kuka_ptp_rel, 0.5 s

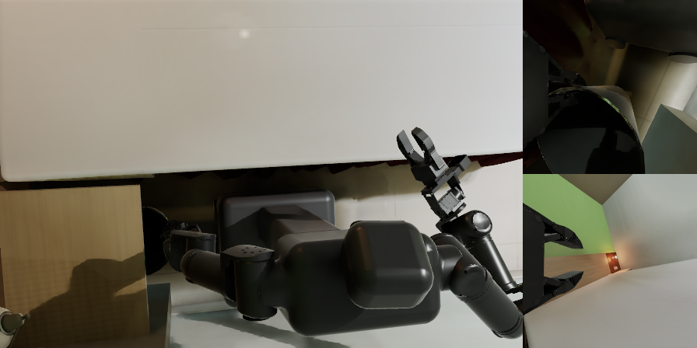R joints 65 -43 -23 -132 -138 21 23, 305 -251 882, 86 50 3, -11 25 -96, 51. L joints -5 29 -97 -27 -66 9 -5, 1 427 286, 7 16 -98, -31 94 13, 9. Camera 314 363 2147, -7 -16 -99, -5 -99 16

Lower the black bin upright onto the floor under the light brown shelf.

R: GRIP(51.8)
L: PTP_REL {A1 -0.02, A2 0.16, A3 -0.05, A4 -0.52, A5 -0.09, A6 0.28, A7 -0.45}
L: GRIP(4.4)
